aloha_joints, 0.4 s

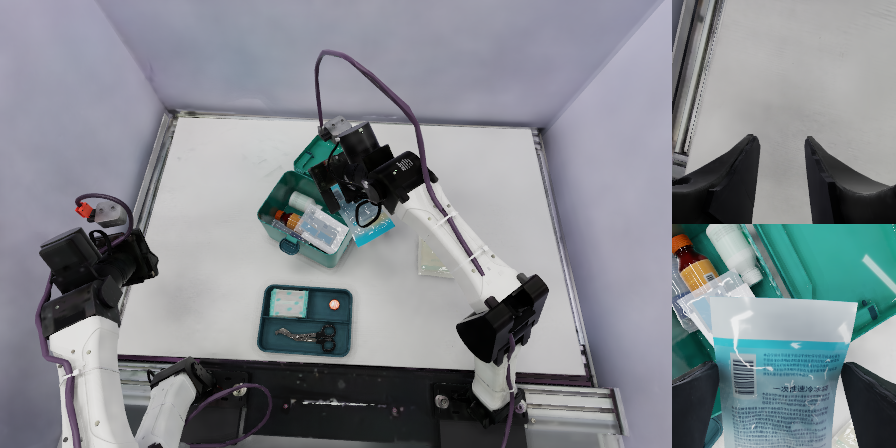R joints 37 120 121 -53 1 1, 415 6 209, 50 36 -79, 59 -81 0, 84. L joints 31 58 48 -38 10 10, 243 424 175, 66 20 -72, 28 -96 0, 34. Camera 49 10 866, 39 2 -92, 5 -100 0
[0.535, 1.007, 0.845, -0.659, 0.172, 0.182, 0.37, 0.642, 2.103, 2.116, -0.923, 0.016, 0.014, 0.92]

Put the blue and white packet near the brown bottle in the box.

[0.535, 1.007, 0.845, -0.659, 0.172, 0.182, 0.37, 0.746, 2.294, 2.333, -0.803, -0.181, -0.269, 0.47]
